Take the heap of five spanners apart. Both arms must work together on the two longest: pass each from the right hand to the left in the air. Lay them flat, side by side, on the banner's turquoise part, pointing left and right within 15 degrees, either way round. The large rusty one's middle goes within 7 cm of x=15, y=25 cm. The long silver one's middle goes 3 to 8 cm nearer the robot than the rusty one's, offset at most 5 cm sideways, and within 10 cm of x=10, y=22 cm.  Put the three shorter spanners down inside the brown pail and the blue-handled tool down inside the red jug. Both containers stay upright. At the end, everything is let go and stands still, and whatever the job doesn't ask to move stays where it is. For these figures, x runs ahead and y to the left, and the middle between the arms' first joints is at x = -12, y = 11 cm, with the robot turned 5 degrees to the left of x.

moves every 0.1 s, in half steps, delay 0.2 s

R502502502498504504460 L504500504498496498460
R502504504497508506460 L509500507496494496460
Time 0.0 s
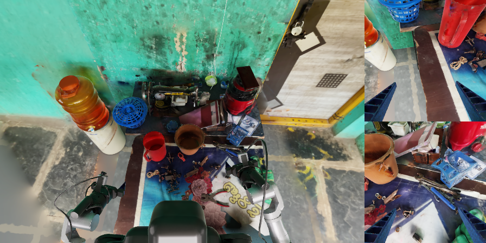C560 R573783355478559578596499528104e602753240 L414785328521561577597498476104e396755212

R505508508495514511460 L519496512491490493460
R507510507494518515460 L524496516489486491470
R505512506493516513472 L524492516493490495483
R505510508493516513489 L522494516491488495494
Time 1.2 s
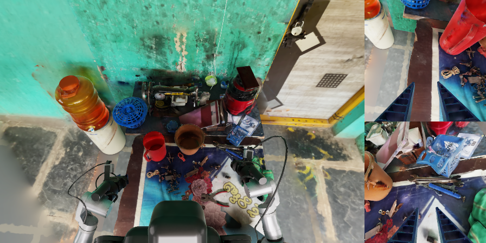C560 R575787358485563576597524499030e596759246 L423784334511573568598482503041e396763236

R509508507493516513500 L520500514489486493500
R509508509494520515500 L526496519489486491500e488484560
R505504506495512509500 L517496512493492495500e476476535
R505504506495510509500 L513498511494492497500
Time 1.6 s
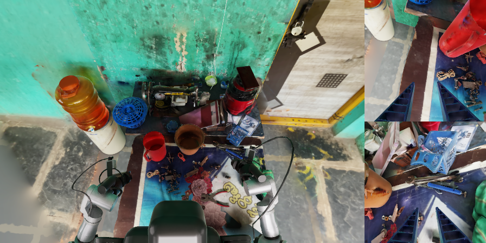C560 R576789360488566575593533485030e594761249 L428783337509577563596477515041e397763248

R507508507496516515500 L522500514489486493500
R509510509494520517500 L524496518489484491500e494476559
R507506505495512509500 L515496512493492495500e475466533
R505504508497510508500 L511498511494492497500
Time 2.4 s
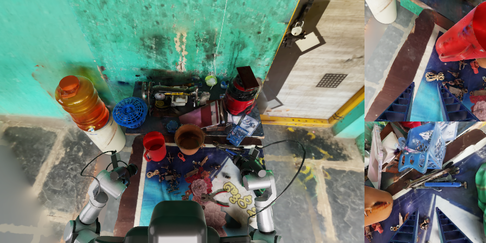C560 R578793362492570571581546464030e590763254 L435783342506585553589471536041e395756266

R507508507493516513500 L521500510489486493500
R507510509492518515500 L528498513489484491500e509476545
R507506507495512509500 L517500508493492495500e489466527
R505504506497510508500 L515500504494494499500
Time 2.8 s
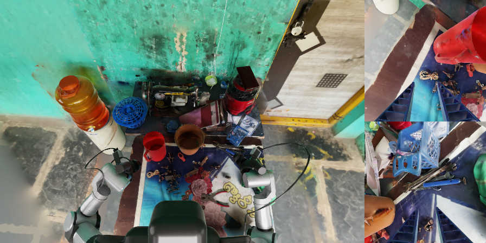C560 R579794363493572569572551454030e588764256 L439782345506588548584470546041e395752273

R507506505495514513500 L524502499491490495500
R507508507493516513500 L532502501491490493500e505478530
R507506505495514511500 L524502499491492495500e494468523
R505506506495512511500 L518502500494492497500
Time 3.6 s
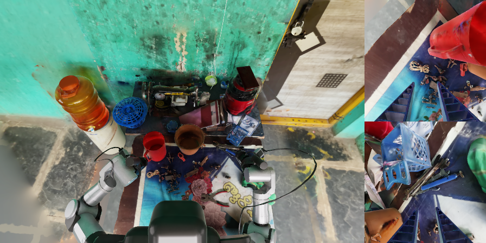C560 R581797365494576565554557438030e585765261 L448783345507592539575470559041e397746282

R507508507495516513500 L528504497494492497500
R505508506495514511500 L530504495491490495500e508480521
R505508506493514511500 L528504497493490495500e502472520
R505506506493514513500 L524504499494490497500
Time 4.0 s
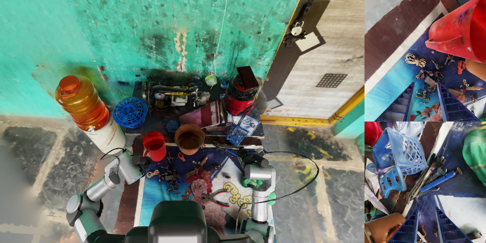C560 R582799367494578562541559430030e583765264 L455784344508594533568471567041e399742287

R507508505495514513500 L528504495491492495500
R505508506495514513500 L530504495491492495500e508480519
R503508506495514511500 L528504495493490495500e504472520
R505506508493514511500 L524504497494490497500
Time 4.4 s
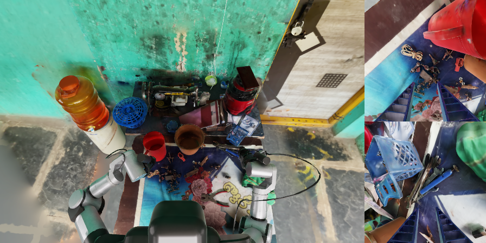C560 R583800367493580559528559424030e582764267 L460785343509595529562472573041e402739291

R505508506493514513500 L528504497491490495500
R507508507495516513500 L530504497491490495500
R505510506493516513500 L528504495493490495500e506474517
R505508506493514511500 L530504495493492495500e502468518
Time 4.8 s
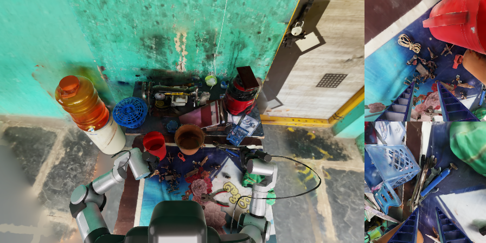C560 R584802369493582557515557419030e581764270 L466786342511596524555474579041e404737294

R505506506495514511500 L524504497494492497500
R503508506495514513500 L528506495491490495500
R505508506493514513500 L528506495491490495500
R505508506493514513500 L528504497491490495500e512482515
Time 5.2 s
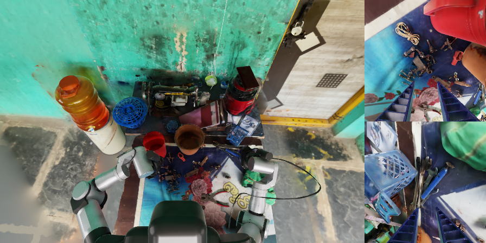C560 R584804370492584554501555416030e580763273 L472787341513597520548476584041e406733297

R505508506495514513500 L530504495491490495500e510478515
R505508506495514513500 L524504499494490497500
R505508506493514511500 L528504495493492495500
R505508508493516511500 L530504495493490495500
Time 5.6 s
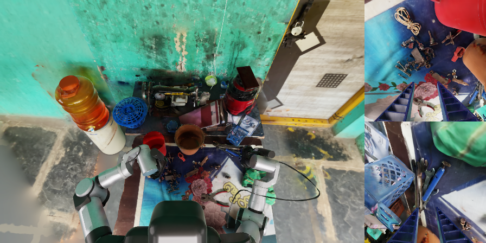C560 R585805371489585552488551415030e579762275 L478788340515598515541480589041e409732300

R503508506495514513500 L530504497491490495500
R503508506495514513500 L530504497491490495500e515490510
R503508508493514513500 L528504497491490495500e511488509
R503508512495512511500 L526504497493490495500
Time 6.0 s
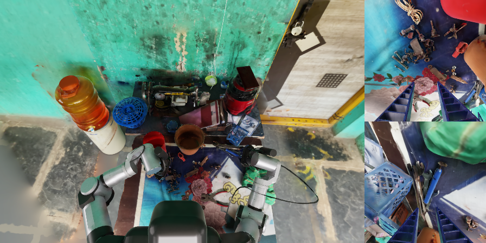C560 R586807372488586550477546414030e578761277 L483789339518598512534483592041e413733301

R505508513497510508500 L530504495493490495500
R506508515497510506500 L530504495491490495500
R506508515497510506500 L530504495491490495500
R504510518498506504500 L528502497493492495500
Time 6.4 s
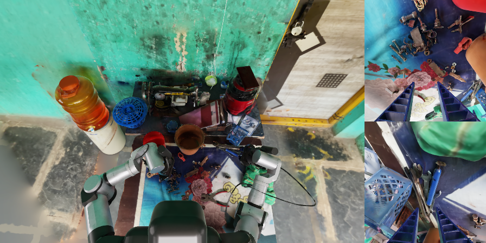C560 R587809374485587547465540415030e578759281 L490790338521597507526487596041e416732303

R502512520 L526502497493492495500
R500510520 L524502497493492495500
R500510518498500502500 L522502498495492494500
R502510516 L520500498496494496500
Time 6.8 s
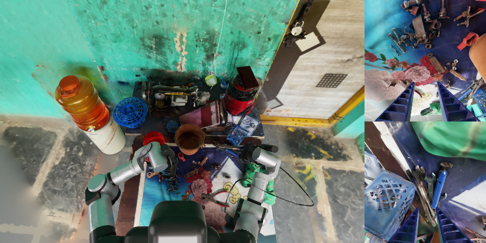C560 R587811378485587547461539417030e578756284 L495791337524597503519492598041e420734303

R499508512 L514502499496496496500
R497508508 L514500499496496496500
R497510508 L514500499496494498500
R499510508 L514502497498494498500
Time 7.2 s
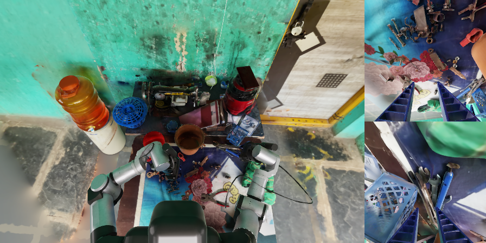C560 R587813381484587547460538416030e578753287 L498791337526596502515494599041e422735304

R499508506 L512502499498496498500
R499508506 L510502497
R499508506 L510502497498498498500
R499506506 L510500499498496496500
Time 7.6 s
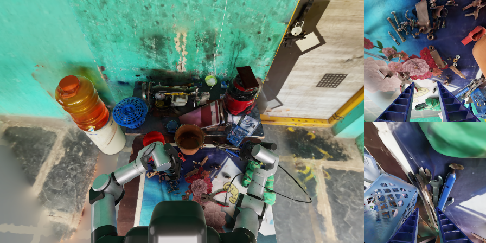C560 R587815382484587547460537416030e577752288 L501791337528596501512496599041e424735304

R499506506 L510502499
R499508506 L510502497496496498500
R498508504 L510502497
R500508504 L508500499498498498500
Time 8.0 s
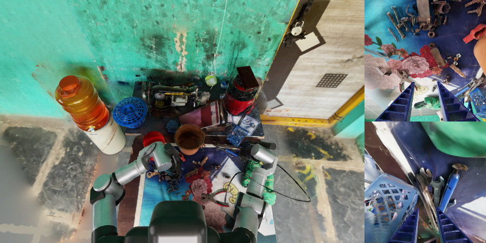C560 R587816383484587547460538416030e577751290 L503792336529596500510497600041e425736304

R501508506 L508500499498498498500
R498508504 L510500499498496498500
R496506504 L510500497498496498500
R498506504 L508500499
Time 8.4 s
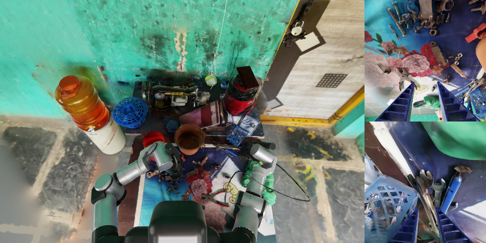C560 R587818384484587547460538416030e577750291 L504792336530595499508499600041e426736304

R498504502 L504500500
hold
hold
hold
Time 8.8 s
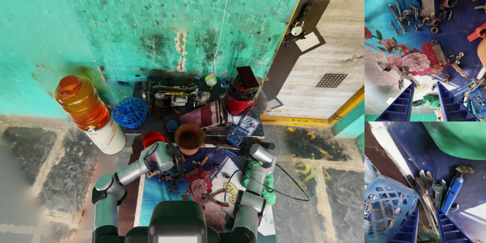C560 R586819385484587547460537416030e577749292 L505792336530595498506500600041e426736304

R500504504500502498500
R499508506
R495514509
R495520511
R497516508
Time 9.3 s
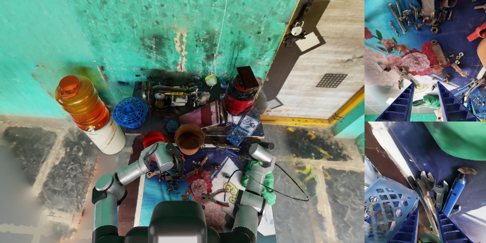C560 R586820386485587547460538417030e576749292 L505792336530595498506500600041e426736304

R496510504
R498508504500500500488
R499508508500500500488
R498506504500500502475
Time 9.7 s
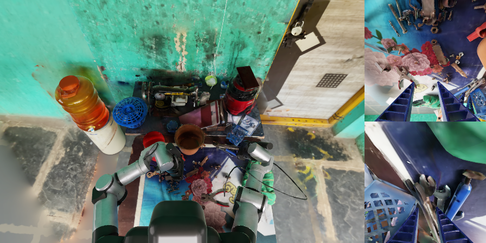C560 R586823387485587547460538417028e576746295 L505792336530595498506500600041e426736304

R498502500500500502481
R498504496498500500488
R498504496498500500489
R498504496498500500489
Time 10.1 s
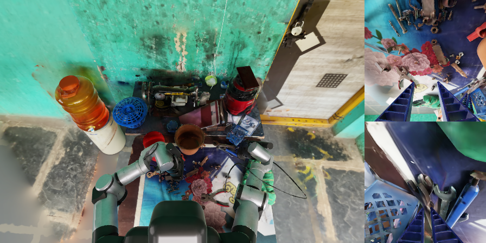C560 R586823389485587548460539417013e576743297 L505792336530595498506500600041e426736304

R497492490
R498478484
R492454465
R483434450
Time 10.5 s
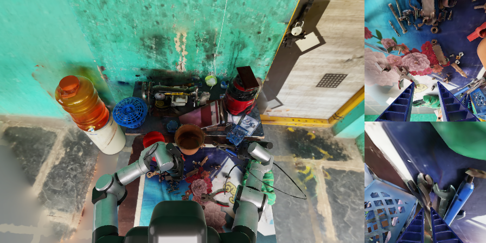C560 R586822387485587546459537416013e576746294 L505792336530595498506500600041e426736304

R473426436
R470426431506500497490
R476442444
R484456462
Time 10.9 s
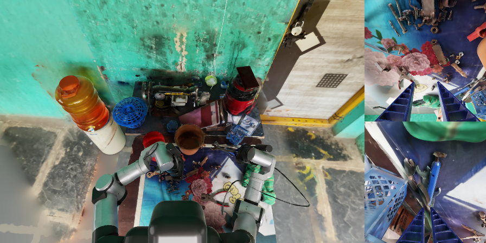C560 R581811374484588545459536416013e575759282 L505792336530595498506500600041e426736304

R492476485
R500490498
R502494502
R500494502
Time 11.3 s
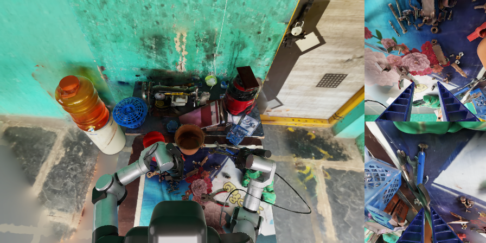C560 R577804367485587546460537416013e574764276 L505792336530595498506500600041e426736304

R500494502
R500494502
hold
hold
hold
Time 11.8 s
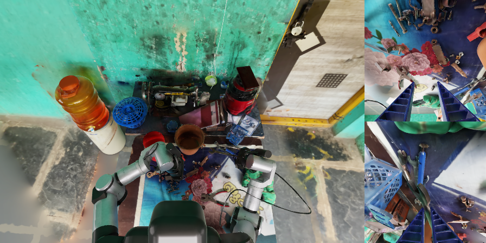C560 R578804367485587547459538417013e574764275 L505792336530595498506500600041e426736304

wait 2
R498502498500500498490e502500498
R491504495499500492490e501506488
R479508488502498482490e501514476
R462508480503496475490e502520460
R434508469506492477490e501522450
R403506460512488481490e500524440
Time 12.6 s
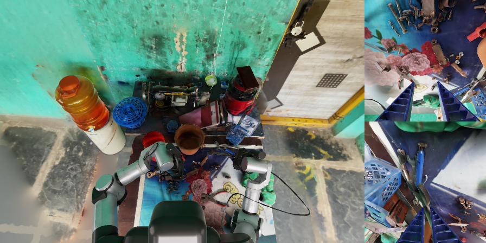C560 R575805366492588547462542417013e574766272 L505792336530595498506500600041e426736304

R375504445513486489490e499524434
R354500429514482497490e497520432
R347490420515482504490e497516432
R350484411511482513490e497512438
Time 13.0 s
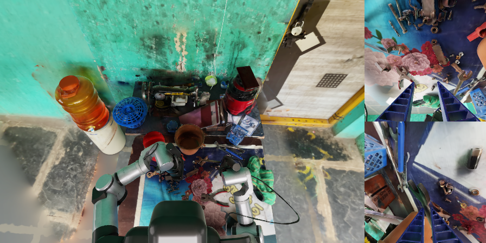C560 R554805356498584554472551419013e574770260 L505792336530595498506500600041e426736304

R368478416510484517490e498508446
R398480428506488517490e497504456
R439486454503492512490e497502474
R478492482e499500490
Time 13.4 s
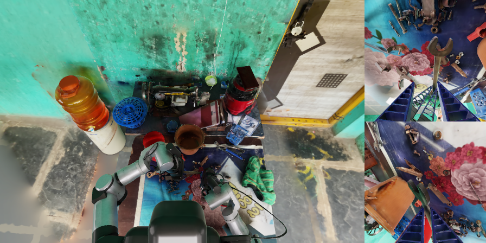C560 R525802339484579559475555420013e573773248 L505792336530595498506500600041e426736304

R496498496
hold
hold
hold
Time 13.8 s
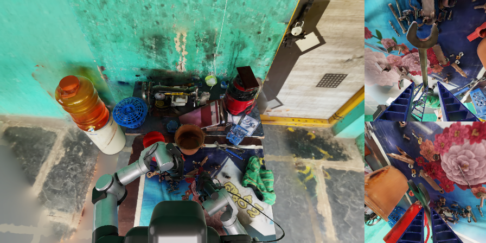C560 R520801335480578559475555420013e573773245 L505792336530595498506500600041e426736304

L504510500498498498500
L506518499
L506528497
L508530497500496500500
L508532495
L506526495
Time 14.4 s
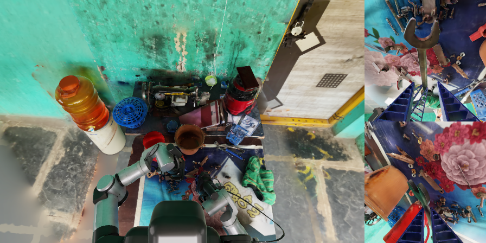C560 R520801335480578560475555420013e573773245 L507795336532595499505500600041e427738303

L506524495498498500500
L504526498
L502518498498498500460
L498508498498498502460
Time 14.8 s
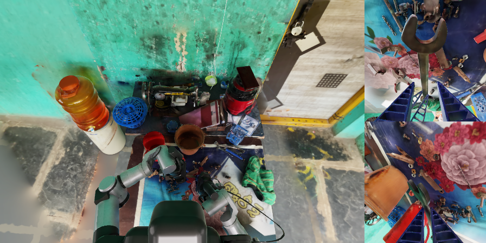C560 R520801335480578560475555420013e573773245 L509800335532595499503500600041e428740302

L498502498500498502475
L498502500500500500488
L498502500500500500488
L498502500500500500488
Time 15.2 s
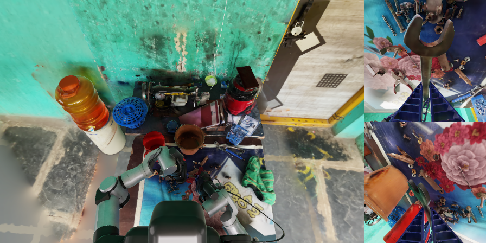C560 R520801335480578560475555420012e573773245 L509802335532595499502500600013e429741302

R498500500500500500519
R500500500500500500519
R500500500500500500514
hold
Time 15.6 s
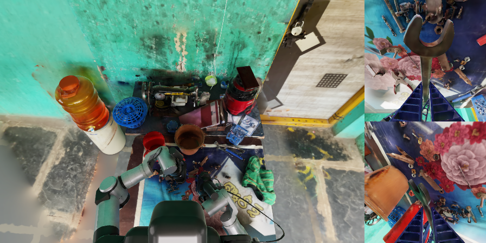C560 R520801335480578560475555420022e573773245 L509802335532595499502500600013e429741302

hold
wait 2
R502494496 L498502500
R503488492 L498506500
R511482491 L491512495
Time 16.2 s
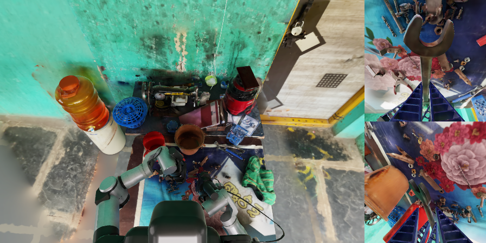C560 R520800335480578560475555420030e573773245 L509802335532595499502500600013e428741302

R519482492498502500500 L485516492
R517488494 L487512493
R517494504498502500494 L487510489
R523500510498502498494 L482510486
